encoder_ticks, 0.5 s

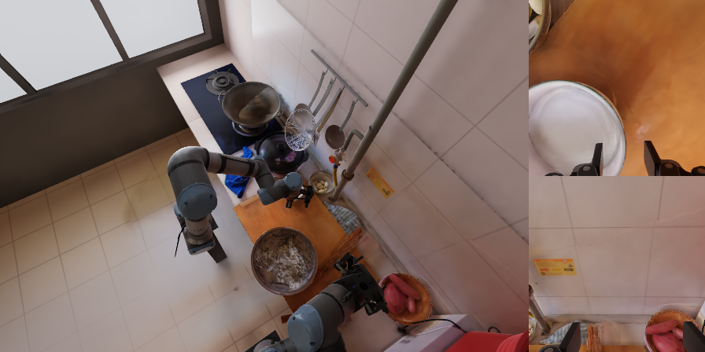R joints -9 -43 -101 -112 34 74, 373 -269 630, 84 0 -55, -1 -100 -2, 88. L joints -98 -100 -125 -39 98 38, 465 191 116, 12 12 -99, -70 -70 -17, 40. Camera 58 -215 1419, 25 40 -88, 85 -52 0
1942,1562,898,778,2440,2885,88,939,906,630,1605,3162,2476,40

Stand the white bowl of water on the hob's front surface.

1942,1562,898,778,2440,2885,88,940,896,627,1618,3162,2478,40
